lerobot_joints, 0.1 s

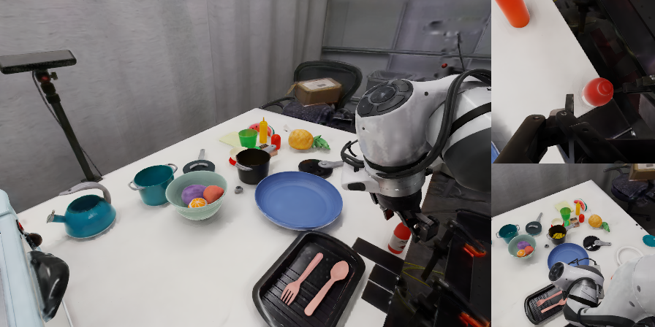R joints 13 -2 9 -153 -20 127 -23, 307 64 90, -25 -40 -88, -87 49 2, 67. Camera 317 569 496, 56 -63 -53, -76 -65 -2
{"j1.pos": 13.1, "j2.pos": -2.1, "j3.pos": 9.0, "j4.pos": -152.5, "j5.pos": -19.6, "j6.pos": 126.6, "j7.pos": -23.3, "grip.pos": 76}

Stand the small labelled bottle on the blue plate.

{"j1.pos": 11.8, "j2.pos": 1.3, "j3.pos": 8.1, "j4.pos": -154.8, "j5.pos": -24.3, "j6.pos": 132.6, "j7.pos": -19.7, "grip.pos": 75}
